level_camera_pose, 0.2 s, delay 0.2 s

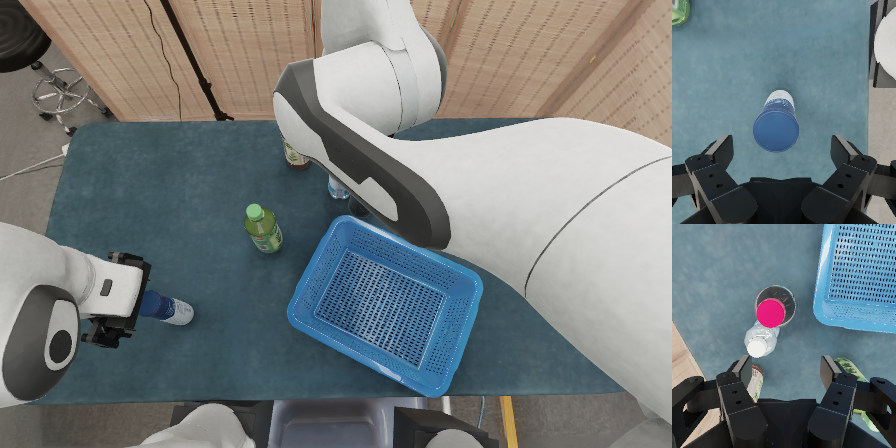R 23 561 363, -2 100 2, -35 1 -93, 62. L -345 642 94, 0 100 1, -9 1 -100, 85. Camera 850, 1 93 36, 100 -1 0
R506640341498600502465501407062 L414661274500600501491501400085

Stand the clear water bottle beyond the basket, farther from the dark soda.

R503654351500600500460500408062 L414661274500600500491500400085
